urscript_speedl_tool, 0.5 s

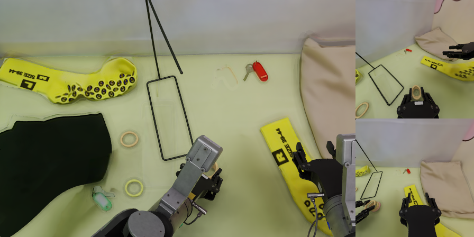R 257 740 247, -2 52 85, 100 0 3, 51. L 55 802 226, 45 64 62, 81 1 -59, 31. Camera 851, -1 92 39, 100 1 0

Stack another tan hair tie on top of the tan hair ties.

speedl(in_tool([0.000, 0.000, 0.000, 0.00, 0.00, 0.00]), a=5) # right
rq_move(65) # right
speedl(in_tool([-0.011, 0.000, 0.011, 0.00, 0.00, 0.00]), a=5) # left
rq_move(137) # left
